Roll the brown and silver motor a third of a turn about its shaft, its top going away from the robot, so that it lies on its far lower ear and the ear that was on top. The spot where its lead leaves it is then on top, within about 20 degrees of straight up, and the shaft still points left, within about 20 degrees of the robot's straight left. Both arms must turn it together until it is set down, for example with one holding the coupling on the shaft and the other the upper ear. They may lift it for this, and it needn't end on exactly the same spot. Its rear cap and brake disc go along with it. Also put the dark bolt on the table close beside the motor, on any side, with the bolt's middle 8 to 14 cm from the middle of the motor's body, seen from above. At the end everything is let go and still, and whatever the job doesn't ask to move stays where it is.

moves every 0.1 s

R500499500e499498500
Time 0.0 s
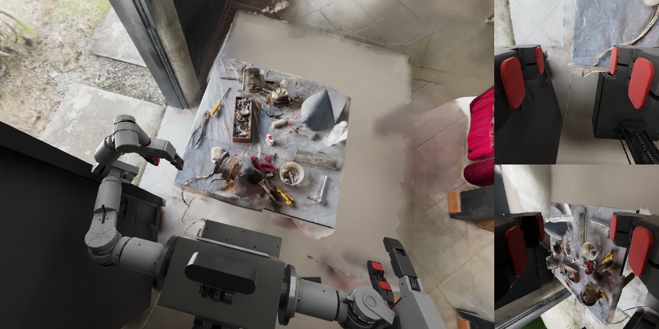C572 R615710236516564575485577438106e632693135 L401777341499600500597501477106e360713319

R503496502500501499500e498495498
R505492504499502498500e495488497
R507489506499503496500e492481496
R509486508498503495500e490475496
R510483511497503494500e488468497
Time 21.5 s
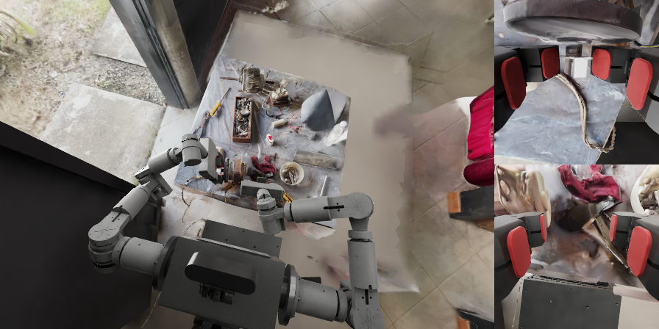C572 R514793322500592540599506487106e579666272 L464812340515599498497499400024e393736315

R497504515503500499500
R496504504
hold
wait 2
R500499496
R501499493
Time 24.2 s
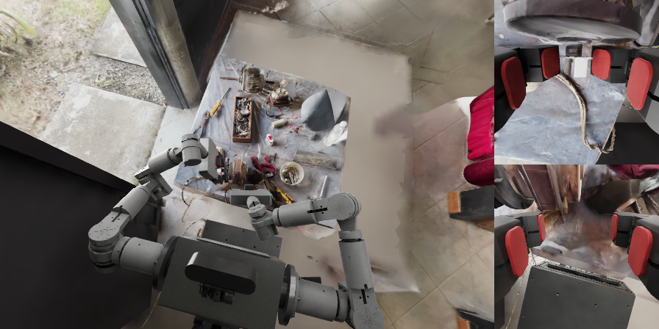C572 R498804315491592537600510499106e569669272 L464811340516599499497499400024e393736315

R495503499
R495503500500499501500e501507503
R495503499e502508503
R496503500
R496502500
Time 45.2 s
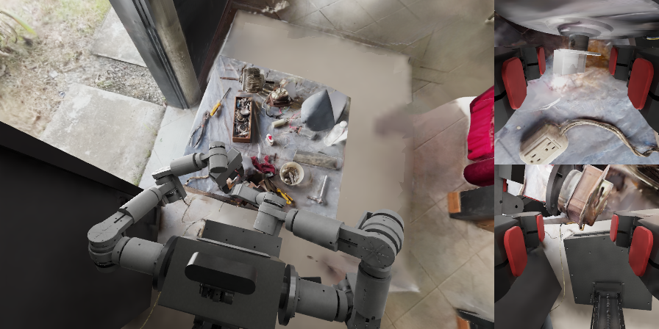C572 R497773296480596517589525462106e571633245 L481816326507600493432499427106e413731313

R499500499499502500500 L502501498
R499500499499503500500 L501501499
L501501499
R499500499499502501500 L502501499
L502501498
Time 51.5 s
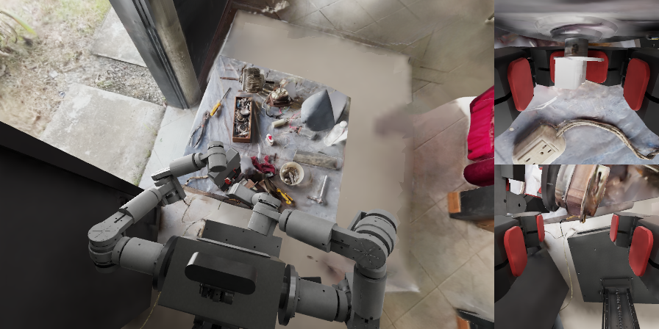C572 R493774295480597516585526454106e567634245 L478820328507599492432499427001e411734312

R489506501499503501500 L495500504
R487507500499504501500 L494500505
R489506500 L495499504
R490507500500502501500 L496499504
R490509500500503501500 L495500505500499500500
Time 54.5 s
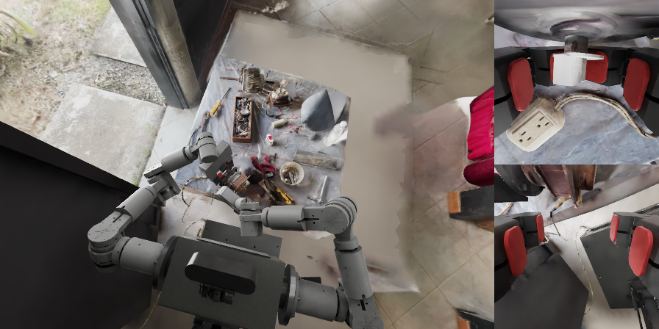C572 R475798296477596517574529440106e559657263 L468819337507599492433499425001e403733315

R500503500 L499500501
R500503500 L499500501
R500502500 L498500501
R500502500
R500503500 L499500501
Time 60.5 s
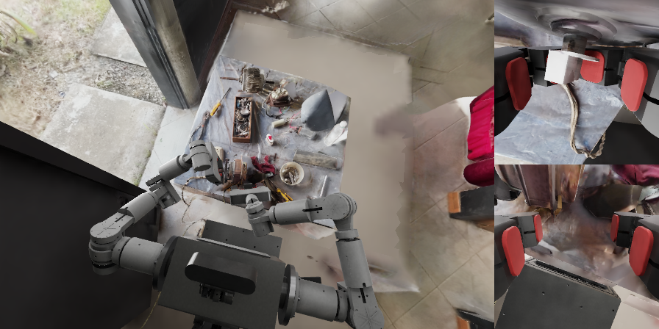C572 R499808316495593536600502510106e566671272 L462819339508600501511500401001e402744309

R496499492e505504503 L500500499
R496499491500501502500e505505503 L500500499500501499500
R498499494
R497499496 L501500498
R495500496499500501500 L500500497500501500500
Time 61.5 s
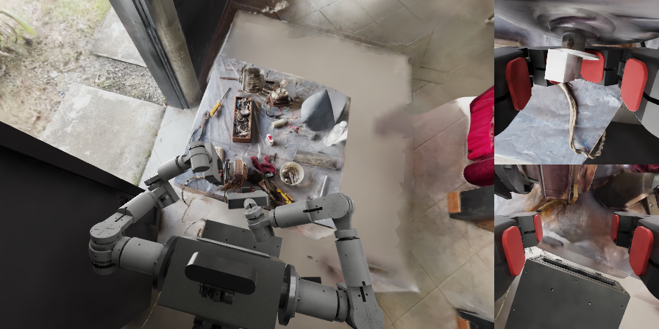C572 R495807311491593536600506508106e567673273 L463819338509600501509500400001e400743309

R498500498 L500500499499501500500
R497500499500500501500 L500499498
R497500499 L501499498500502499500
R497501499 L500500498
R497501499
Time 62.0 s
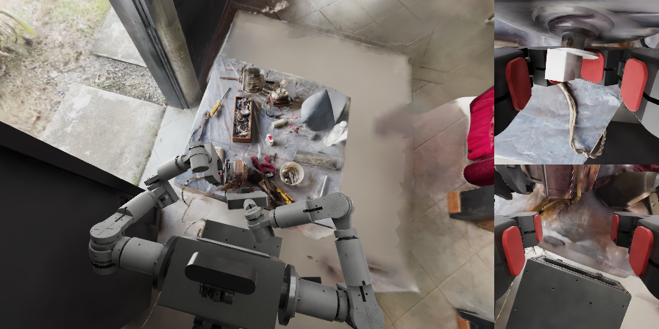C572 R494807311491593536599507508106e567674273 L463818337510600500507500400001e400743309

R497500499500500501500 L500500499
R498500499 L500500499
R498500499 L500500499500501500500
R498500500 L500500499
R498500499500501501500 L500500499
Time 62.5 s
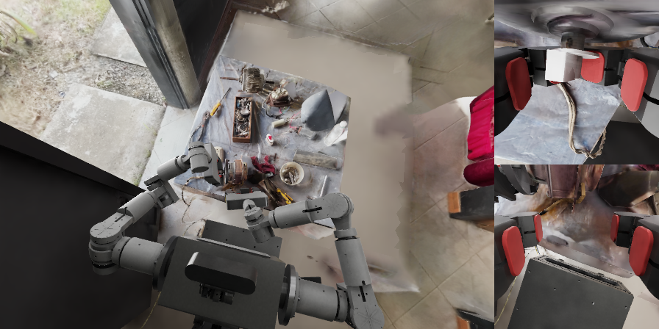C572 R493807310490593536599508507106e566674273 L463819336510600500507499400001e400744309

R498501499 L500499499500501500500
R498501500 L500499498
R498500501 L500500498
R497500500e502505502 L500500498500501500500
R497501500e502505502
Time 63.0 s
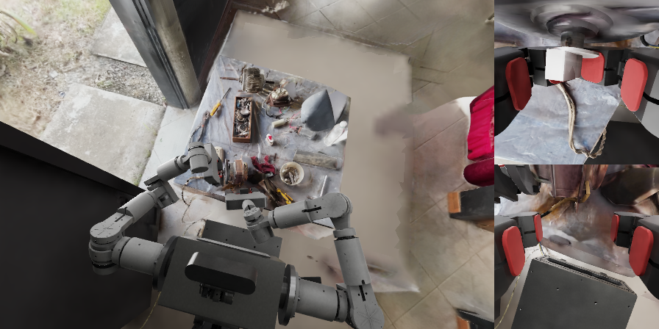C572 R491808310489593536599509506106e566675273 L463818336510600500506500400001e400744309

R498501499 L501500499
hold
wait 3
R499504504500499501495
R498508507501499501495
R499506505501500501492
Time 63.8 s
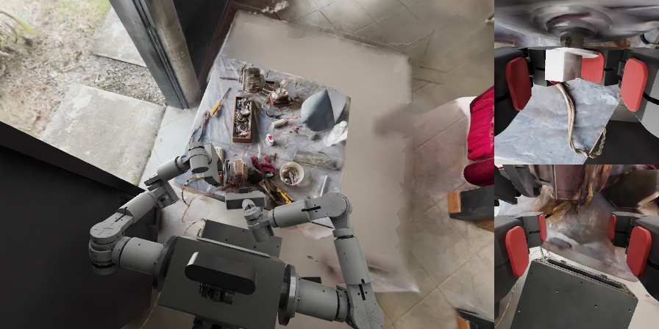C572 R491809312489593536599509508105e566677274 L463818336510600500506499400001e400744309

R499505504500500501492
R498506505501499501492
R499507505501499501492
R499506505501499501492
R499506505500500500492e504512503
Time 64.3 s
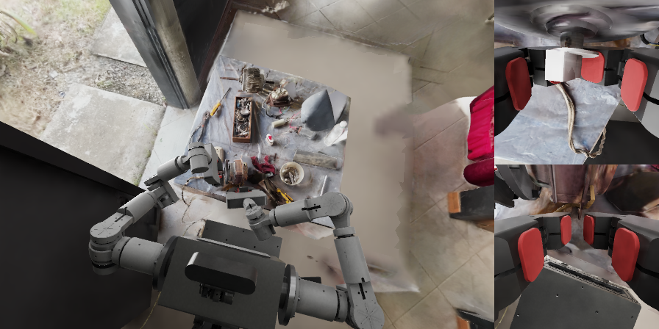C572 R490813314487592537599511509044e567680275 L463818336510600500506499400001e400744309

R499506504500500500492e504514504
R499505503501500501492
R500504503501500501492
R499503504500499500492
R499504503500499500495
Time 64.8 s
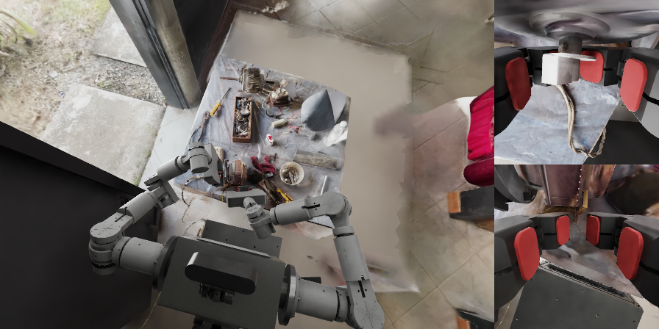C572 R490815316486591538599511509015e569684276 L463818335510600500505499400001e400744309

R499504502500500500492
R499503502500500500496
R500502502e504510502
R499502502e504511502
R499502502500500500506
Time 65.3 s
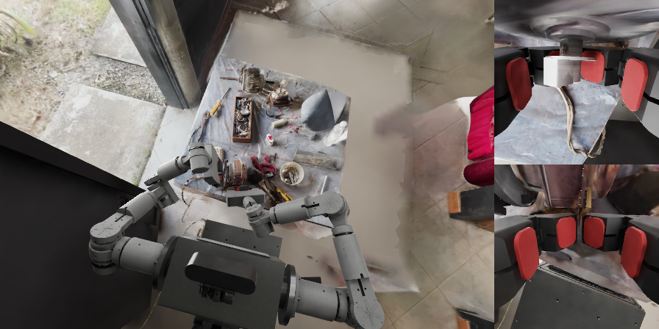C572 R489816317486592538599512509002e569687276 L463819335509600499505499400001e400744309

R500502501
R499502501
R499502502
R500502502
R500501502
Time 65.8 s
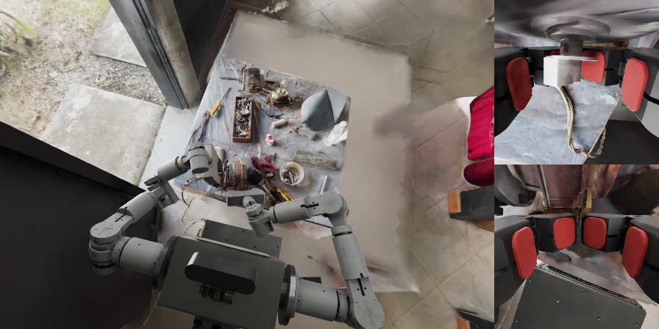C572 R489818317486592537599512508002e569689276 L463819335509600499505499400001e400744309

R500501501
R499501501e503507501
R499501502e503508501
R499502503
R500502502
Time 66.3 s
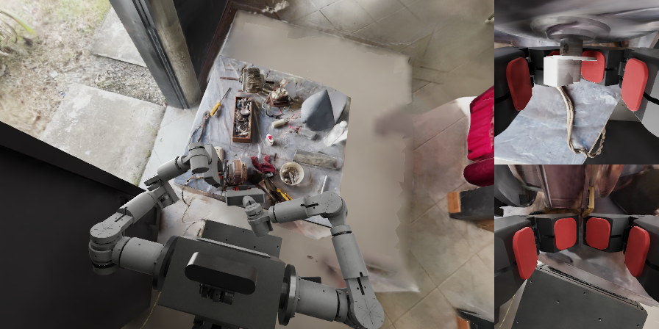C572 R489818318486592537599512508002e569691277 L463819335509600499505499400001e400744309

R500501502
hold
hold
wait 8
R500498499500499500490
R500495497500497500499
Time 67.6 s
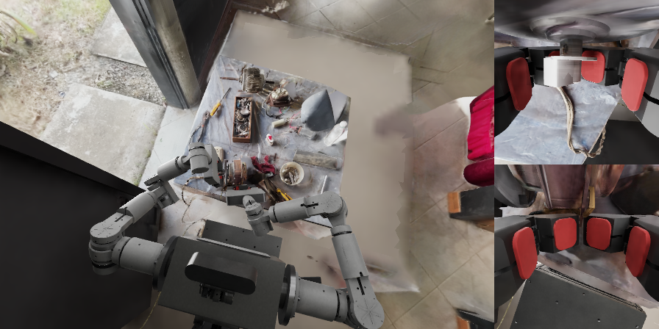C572 R489818318485592537599512510002e569691277 L463819335509600499505499400001e400744309

R502492498
R502490498499500500499
R501494498
R501498499
hold
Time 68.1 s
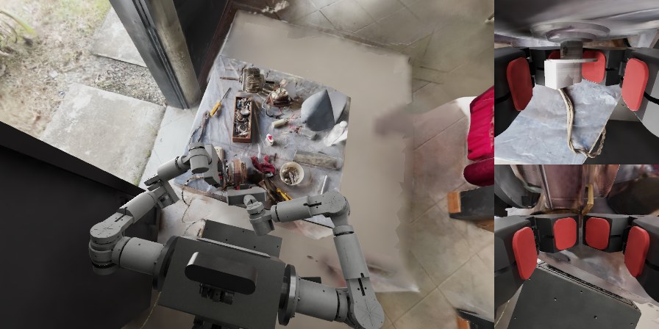C572 R490815318485592537599511511002e571688277 L463819335509600499505499400001e400744309

hold
R501495497498501500499 L500497498
R502489495496501500499 L501494497
R502492497 L501495498
R501494497 L501497498
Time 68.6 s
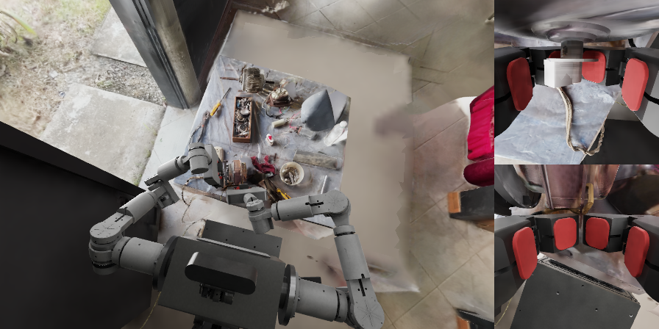C572 R490812316485593533599512510002e572686277 L463817334509600500505499400001e401743309

R502494497499500499499e497486497 L501498498
R503493498498500499499e497483497 L501498498
R502494498 L501498498
R501495497498500500499 L500498497
R501495498 L500498498
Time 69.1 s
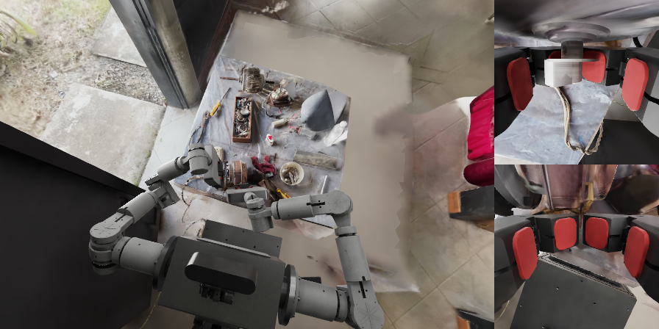C572 R491810315486594531599511510002e571681276 L464816333510600500505499400001e401743309

R501496498e498488497 L501498498
R502496498499500500499e497486496 L501499498
R501496498 L501499498e498496503
R501497498499501500499 Le498495504
R501497499 L501499499
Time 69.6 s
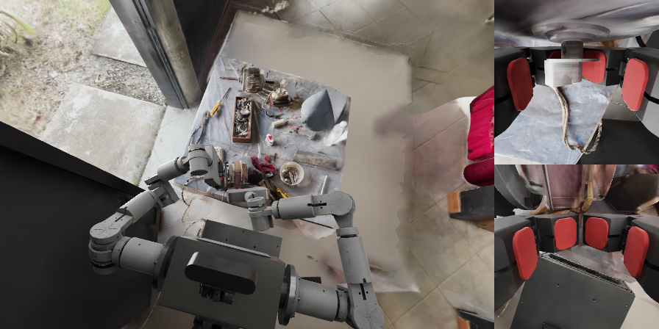C572 R492808313486595529599511510002e571677275 L464815332510600500505499400001e401743310

R501497499499500500499 L501499499
R501498499e496490497 L500499498
R501498498499500500499e495489496 L500499499
R501497499 L501499499
R501498499 L500499499
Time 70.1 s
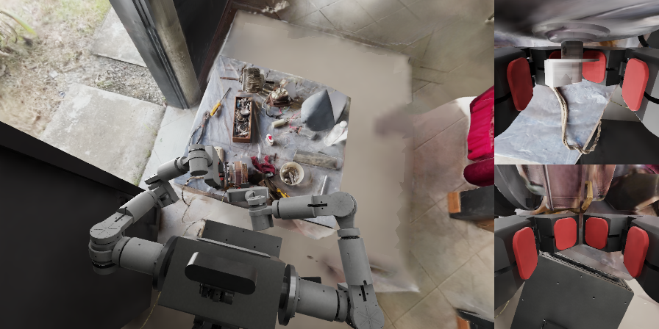C572 R492806313486595528599511510002e571674274 L465815332510600500505499400001e401742310

R501498499499501500499 L500499499
R501498500 L500499498
R500498499e496492497
R501498499499500499499e495491496
R502497499 L500500499
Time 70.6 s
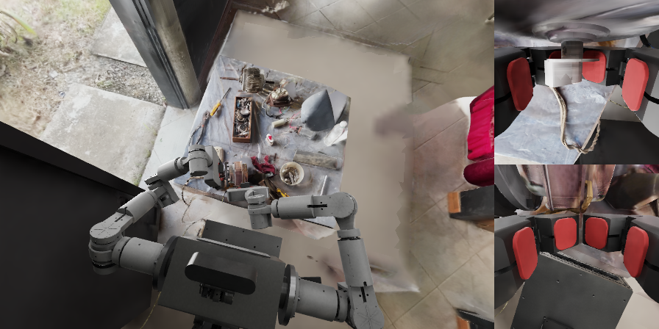C572 R492805313487595527599511510002e570672273 L465815331510600500505499400001e401742310

R501498498 L500499499
L500499499
hold
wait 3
R502495497498500500499 L502499496
R503489495497500500499 L503498493500499500500
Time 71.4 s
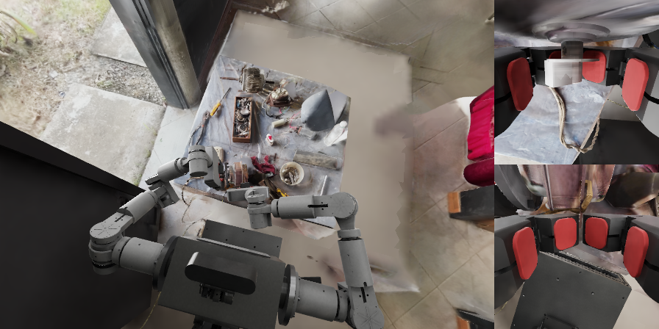C572 R493804311487596525599511510002e570670273 L465814330510600500505499400001e402743310

R503488495497500500499 L503498493
R504489494e499485494 L503498493
R503488494e497480491 L504499492
R503489496 L503499493
R503491496501500499499 L503499493500499500500e500497503
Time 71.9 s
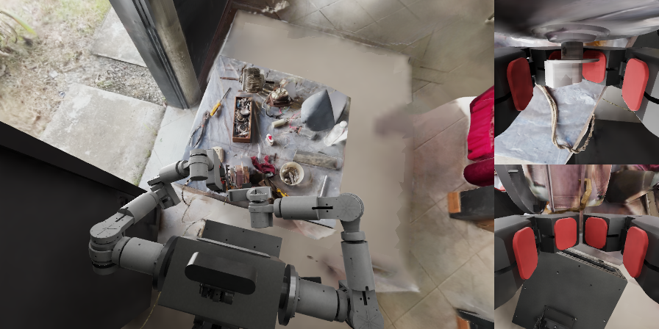C572 R495798309488596523599510510002e571664270 L467813326510600500506499400001e404743309

R503491496 L503499493e499496503
R503491496 L503498494
R502494497e497486492 L502499496
R502494498e495485491 L502499496
R502493498 L502499495500499500500
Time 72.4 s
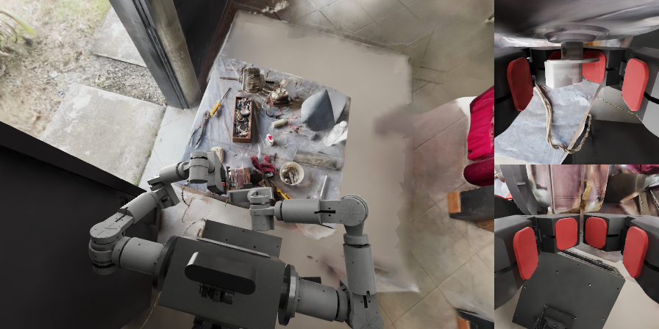C572 R496794308488596525599510510002e571658267 L468812324510600500507499400001e404743309

R502494497501501500499 L502500494
R502494498 L502500495
R502494499 L502500496
R502495499e497491494 L502500496
R502496499e495490493 L501500497
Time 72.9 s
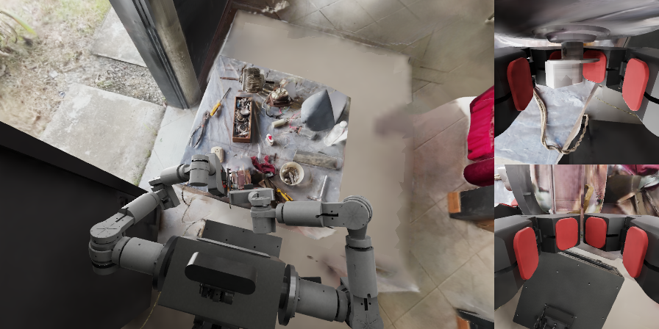C572 R497791307488596526599510509002e571655265 L469812321510600500507499400001e405743308

R501495499 L501500497e499497503
R500496499501500499499 L501500498500499500500e499496503
R500497499 L501500498
R501497500 L501500497
R501498499 L501500498
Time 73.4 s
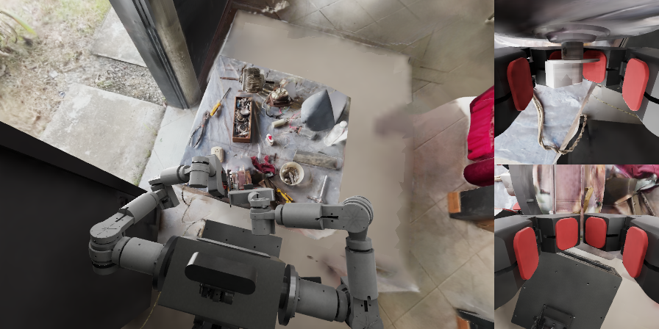C572 R497789307489596527599508510002e570652263 L469813320510600500507499400001e405743309

R501498499 L501500498
R501498500e497493494 L501500498
R501498500e496492494
R500498499 L501500499
R500498500
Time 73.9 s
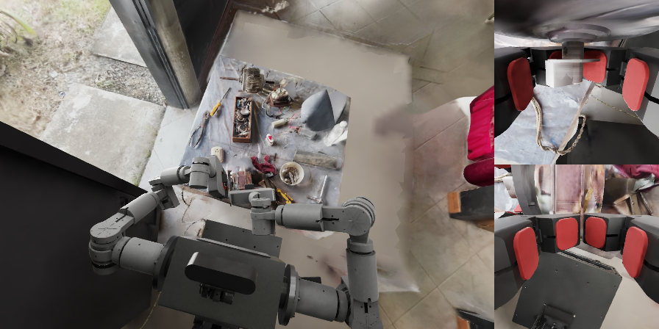C572 R498788307489596526599509509002e569650261 L470813319510600500507499400001e405743309

R500498500 L500501499
R501498500 L500501499
R501498500 L501501498
R500498501e497495495
R500498501e496494494 L500500499
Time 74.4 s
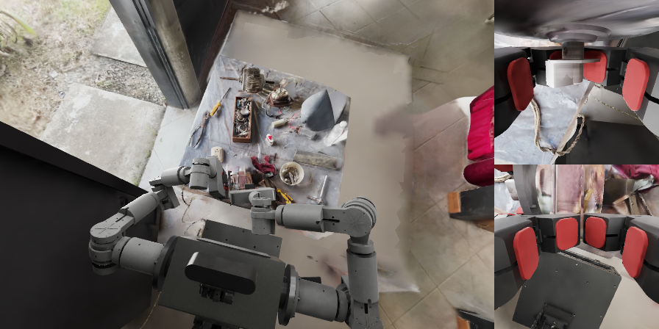C572 R498787307489596526599509509002e569649261 L470813318510599500508499400001e405744308

R500497501 L500500499500499500500
hold
hold
hold
hold
R500498506502500500499 L500501503
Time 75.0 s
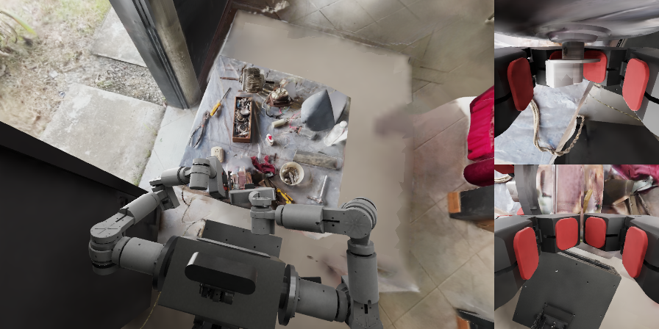C572 R498787307489596527599509510002e569648260 L470813318510599500508499400001e405744308

R500497511503500500499 L500501507
R499497511 L500500506
R499497511503500500499 L500500506
R500496513504500500499 L500501507
R499496513503500501499 L500501508
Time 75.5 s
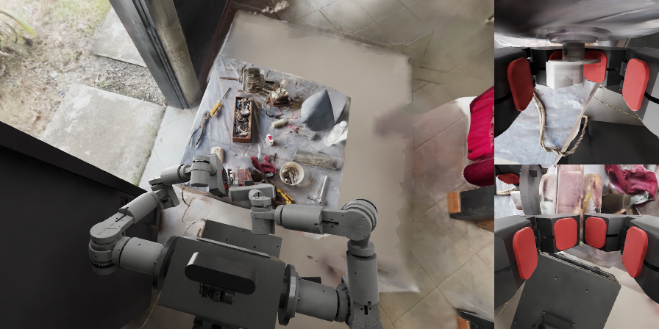C572 R497785313489594531599509510002e568647259 L470813321510600500508499400001e405743309

R499497508 L501500505
R499498509502500500499 L500500504
R500498512503500500499 L500500506
R500497515503500500499 L500501507
R499498508 L500501504
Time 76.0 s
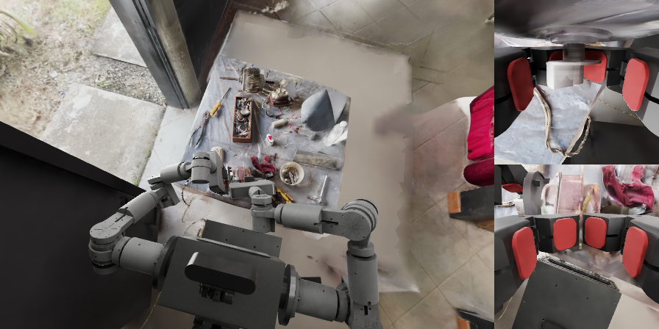C572 R497783318488593535599509510002e567647259 L470813324510599500508499400001e404742310

R500498508502500501499 L500500505
R500498512503500501499 L500501506
R500498515503500500499 L500501507
R499499509 L500501504
R499500509501500500499 L500501504
